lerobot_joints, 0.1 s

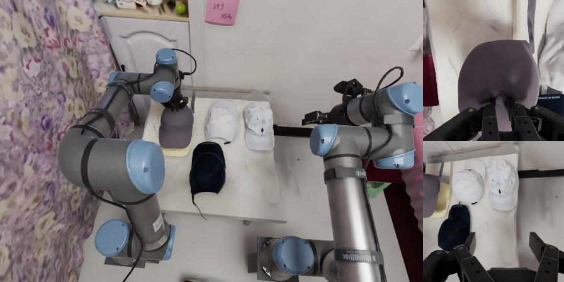R joints -89 -65 -108 -74 108 0, 398 -346 412, 35 31 -89, 12 -95 -28, 76. L joints -88 -105 -95 -71 90 -2, 573 187 190, -2 0 -100, 5 -100 0, 17. Camera -93 -24 1082, 50 3 -86, 9 -100 2
{"right_j1.pos": -88.6, "right_j2.pos": -65.2, "right_j3.pos": -108.4, "right_j4.pos": -74.5, "right_j5.pos": 107.7, "right_j6.pos": 0.5, "right_grip.pos": 87, "left_j1.pos": -88.4, "left_j2.pos": -104.8, "left_j3.pos": -95.2, "left_j4.pos": -71.2, "left_j5.pos": 90.3, "left_j6.pos": -2.4, "left_grip.pos": 19}

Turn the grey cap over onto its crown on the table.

{"right_j1.pos": -97.0, "right_j2.pos": -74.3, "right_j3.pos": -105.3, "right_j4.pos": -79.9, "right_j5.pos": 123.4, "right_j6.pos": -11.1, "right_grip.pos": 80, "left_j1.pos": -89.4, "left_j2.pos": -102.1, "left_j3.pos": -89.3, "left_j4.pos": -81.7, "left_j5.pos": 88.9, "left_j6.pos": -16.3, "left_grip.pos": 0}
